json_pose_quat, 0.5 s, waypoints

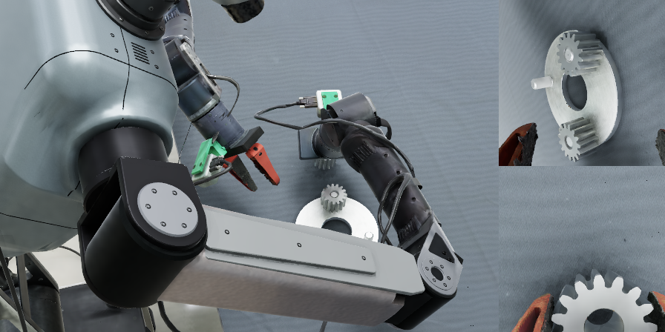R 337 76 38, 9 41 -91, 97 -23 -1, 42. L 208 21 89, 44 -62 -65, -46 46 -76, 57. Camera -2 -611 1049, 17 56 -81, 96 -28 0
{"right": {"position": [0.337, 0.076, 0.038], "rotation": [0.135, -0.765, -0.607, -0.166], "gripper": 0.042}, "left": {"position": [0.208, 0.021, 0.089], "rotation": [0.106, -0.320, 0.849, -0.408], "gripper": 0.057}}

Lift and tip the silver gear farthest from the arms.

{"right": {"position": [0.343, 0.062, 0.086], "rotation": [0.193, -0.810, -0.547, -0.087], "gripper": 0.000}, "left": {"position": [0.220, 0.022, 0.095], "rotation": [0.133, -0.279, 0.854, -0.419]}}
